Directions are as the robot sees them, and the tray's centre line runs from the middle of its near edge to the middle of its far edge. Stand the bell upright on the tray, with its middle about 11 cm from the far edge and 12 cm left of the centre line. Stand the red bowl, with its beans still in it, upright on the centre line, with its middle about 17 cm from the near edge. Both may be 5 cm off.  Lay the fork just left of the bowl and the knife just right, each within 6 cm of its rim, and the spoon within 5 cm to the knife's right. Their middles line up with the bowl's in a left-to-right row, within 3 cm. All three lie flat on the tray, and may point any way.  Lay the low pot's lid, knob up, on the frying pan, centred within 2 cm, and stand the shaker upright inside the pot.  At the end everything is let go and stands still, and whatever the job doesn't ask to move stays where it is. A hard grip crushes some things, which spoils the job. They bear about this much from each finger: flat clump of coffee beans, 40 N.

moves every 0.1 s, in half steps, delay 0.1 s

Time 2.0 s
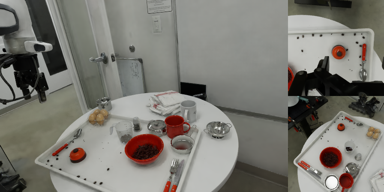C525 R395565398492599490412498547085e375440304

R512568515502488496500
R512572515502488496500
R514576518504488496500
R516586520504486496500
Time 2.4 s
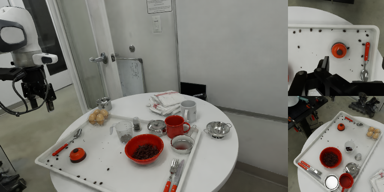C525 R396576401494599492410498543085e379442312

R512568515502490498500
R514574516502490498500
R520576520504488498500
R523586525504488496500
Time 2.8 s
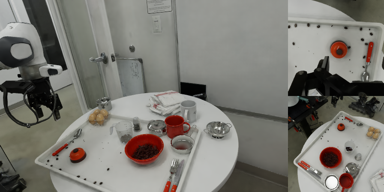C525 R397587403495600493408498538085e384445321

R520570518502490498500
R520574520502490498500
R521578525504490498500
R525588531504490496500
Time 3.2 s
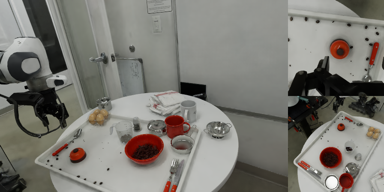C525 R399598405497600495406498533085e389449329

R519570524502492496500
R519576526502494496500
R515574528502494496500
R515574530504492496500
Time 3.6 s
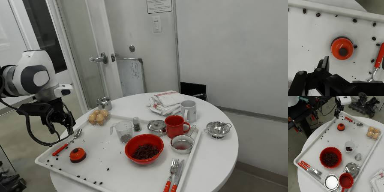C525 R401609407498600497404499529085e394455338

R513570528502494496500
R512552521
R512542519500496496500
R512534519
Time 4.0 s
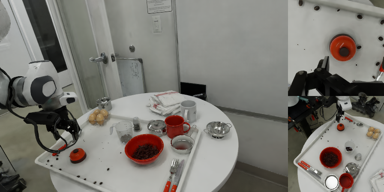C525 R402618409498600498403498526085e397460345

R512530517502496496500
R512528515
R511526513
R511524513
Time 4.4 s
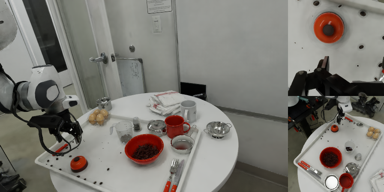C525 R403622410498600499403498524085e398463348

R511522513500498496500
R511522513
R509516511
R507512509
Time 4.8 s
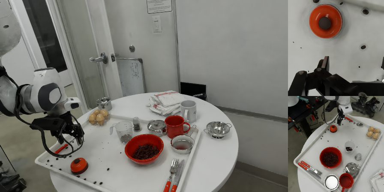C525 R403625411498600499403499524085e398465350

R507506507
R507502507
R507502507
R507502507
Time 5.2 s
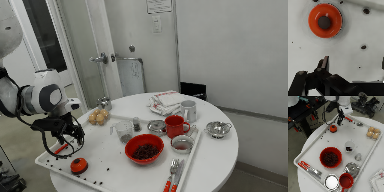C525 R403625412499600499403499523085e398466351

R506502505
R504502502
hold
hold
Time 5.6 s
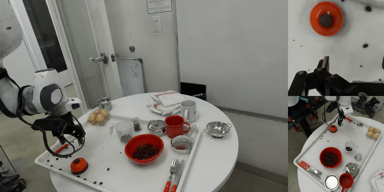C525 R404626412500600499403500524085e398466351

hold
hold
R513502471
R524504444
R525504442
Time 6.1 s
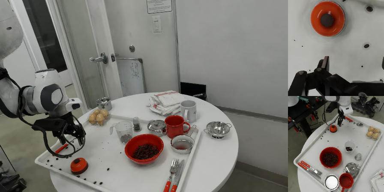C525 R405626411500600499403501524085e398466351

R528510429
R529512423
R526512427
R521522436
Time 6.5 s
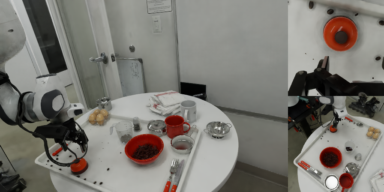C525 R410629401501600499403501525085e400467351

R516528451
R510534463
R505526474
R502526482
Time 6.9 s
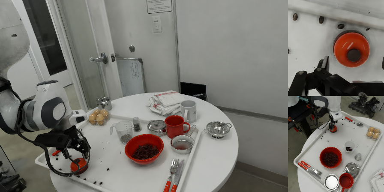C525 R412634396501600499403501525085e402469351

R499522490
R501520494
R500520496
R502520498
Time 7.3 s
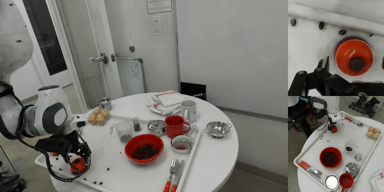C525 R412637394500600499403500526085e403471353

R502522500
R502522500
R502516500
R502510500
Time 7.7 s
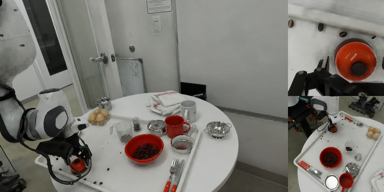C525 R412640394500600499403500525085e403473355

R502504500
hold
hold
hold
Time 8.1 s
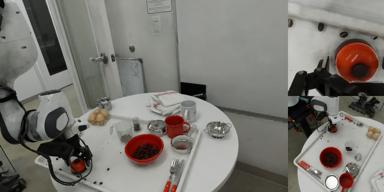C525 R412640394500600499403500524085e403474356

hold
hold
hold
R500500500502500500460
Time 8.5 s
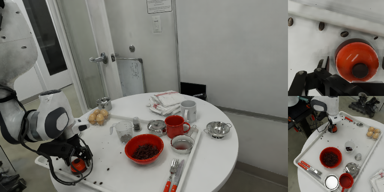C525 R412640394500600499403500523085e403474356

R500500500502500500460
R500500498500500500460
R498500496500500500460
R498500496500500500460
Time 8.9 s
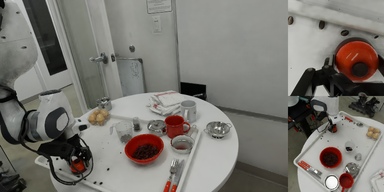C525 R413640395500600500403500523068e403474356

R498500496500500500460
R498482496500500500460
R498466498
R498448498
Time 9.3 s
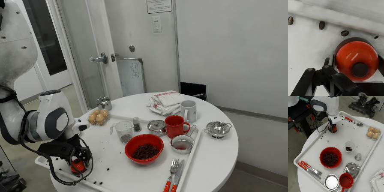C525 R413640394500600500403500523068e403473355

R498432498
R498438496
R497452494
R497466492
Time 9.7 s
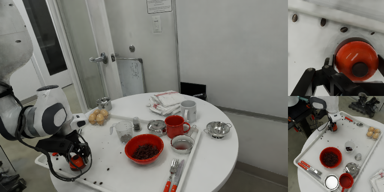C525 R413634395501600501403501523068e402470353

R497478492
R497484494
R498484496
R500484498
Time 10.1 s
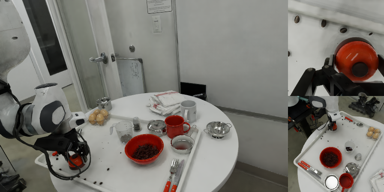C525 R412633394500600501403500523068e402468351

R500488498
R500492498
hold
hold
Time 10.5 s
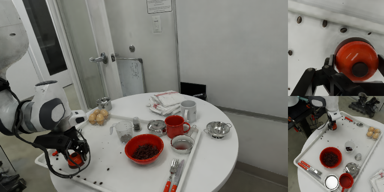C525 R413631394500600500403500523068e402467349

hold
R500504502
R500504502
R500504502
R500504502
R500504502
R500504502
R500504502
R502500532500494500490
R503496563500488500490
R503496563500490500490
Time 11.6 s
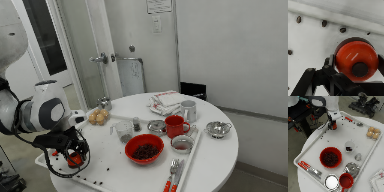C525 R412631396500600500402500521068e402467349

R509498578500488500490
R513500582500484500490
R516502590500482502490
R523504599500482502490
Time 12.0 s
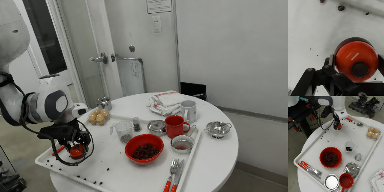C525 R412628407501600500401501513068e403468350

R527508602500480502490
R531510602498480502490
R535512603498480502490
R539514603500480502490
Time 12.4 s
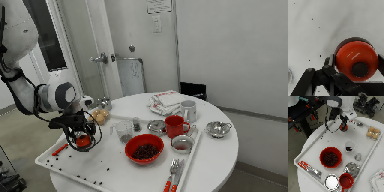C525 R416627421500600500400500503068e405472353

R543516601500480502490
R549520598500478502490
R553524597500478502490
R556526595500480500490
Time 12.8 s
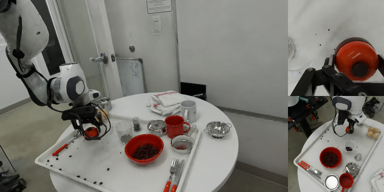C525 R421627434500600500400500491068e409478356

R560530593500480500490
R564534592500480500490
R566536588500480502490
R553534564500488502490
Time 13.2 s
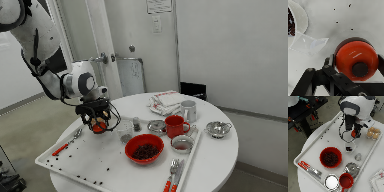C525 R429629445500600499402500481068e412486359

R550538558502488500490
R547538550500488500490
R543538547500488500490
R541534545500490500490
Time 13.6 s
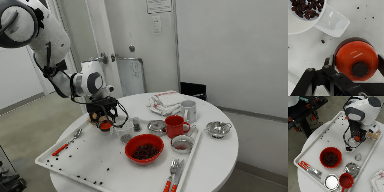C525 R435632452500600499403500474068e415494362

R532530534500492500490
R525532525
R520532518
R518534516
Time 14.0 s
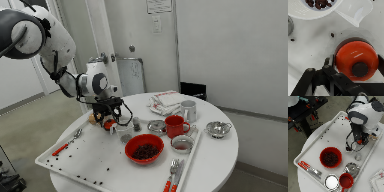C525 R438635455499600499404499471068e416500363

R517532514
R517532512
R517532512
R515530510
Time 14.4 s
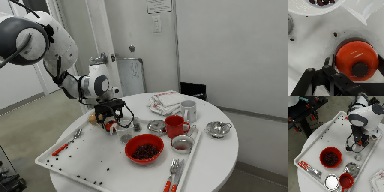C525 R439638456499600500404499471068e416503364

R513524510
R511518507
R511514507
R509512505
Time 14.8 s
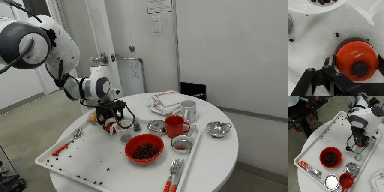C525 R439639457499600500404499471068e416505364

R509512505
R508510503
R508508503
R506506501
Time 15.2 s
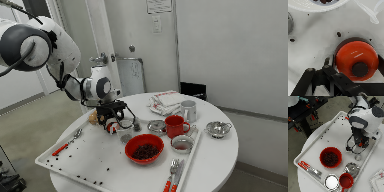C525 R440640458499600500404499471068e416506364

R504506500
R500504498
R500504498
R500504498
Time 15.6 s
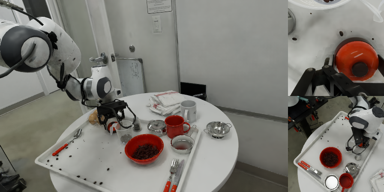C525 R440640458500600500404499471068e416507365

R498504498
R500504498
R498504498
R498504498
R498504498
R498504498
R498504498500502500516
R498504498500502500516
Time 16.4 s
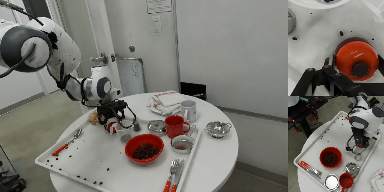C525 R440640458500600500404500471068e416507365

R498504498500502500516
R500500500502502500511
R505456507
R507416509
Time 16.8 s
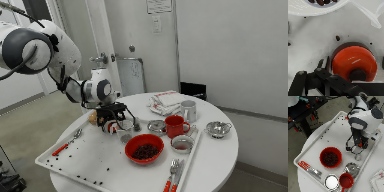C525 R440642457499600499404499472084e416507364

R530384499502500498460
R548366483500500500460
R577368460498500502461
R599378445498498504470
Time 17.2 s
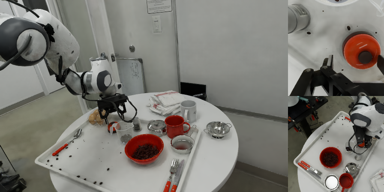C525 R447628460503600501404503473063e418501362

R599408441497496506479
R589434442497496508488
R576454450499496510500
R544468465499496510500
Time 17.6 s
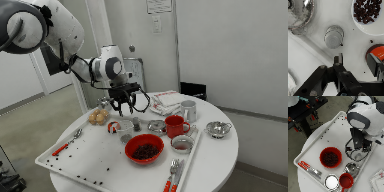C525 R465618452504600500404504473043e422495357

R546474471499496510500
R553478476499496508500
R567480475501496508500
R559484480501496508500
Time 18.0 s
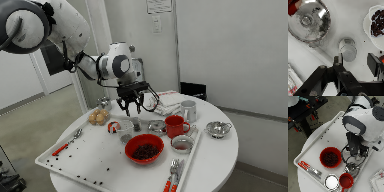C525 R474616448504600499404503473043e426495354

R565490481501496508500
R569494482501496508500
R568496484503496508500
R564496487503496508500
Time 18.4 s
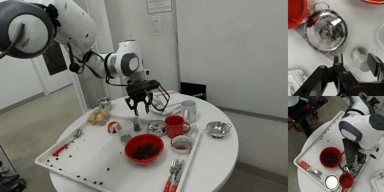C525 R485615444503600499404503473043e429498352

R556496488503496508500
R545494493503496508500
R535492496503496506500
R528492499503496506500
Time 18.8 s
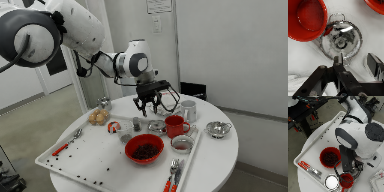C525 R493616442503600499404502473043e432501351

R522492499501498506500
R518492498501498506500
R518492498501496506500
R518492498503496506500
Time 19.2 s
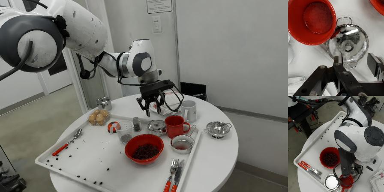C525 R497616441503600499404503473043e433504351

R518492498503496508500
R512492497503496508500
R506492499503498508500
R502492500503498506500
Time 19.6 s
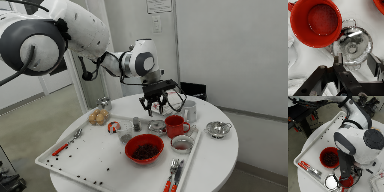C525 R499616441503600499404502473043e433505351

R498492502503496506500
R498492502503496506500
R498492502503496506500
R498492500501498506500
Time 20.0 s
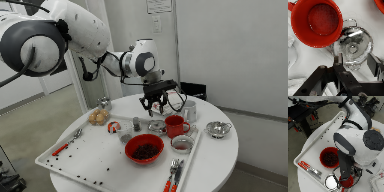C525 R499616441502600499404502472043e433505351

R500494498
hold
hold
hold
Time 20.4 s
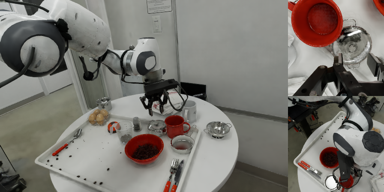C525 R499614441500600500404500471043e434506351

hold
hold
hold
hold
